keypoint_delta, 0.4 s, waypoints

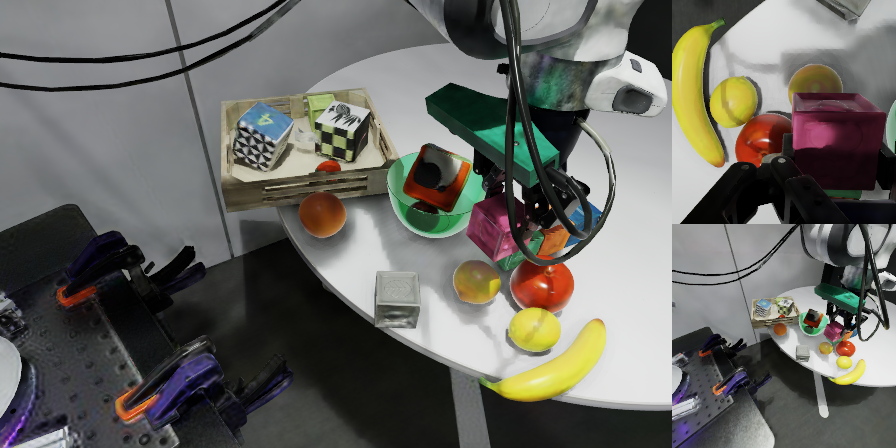R 203 379 392, 0 100 0, -46 0 89, 50. Camera 519, -1 70 71, 100 1 0

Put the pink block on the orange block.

R567504562480501534519500467
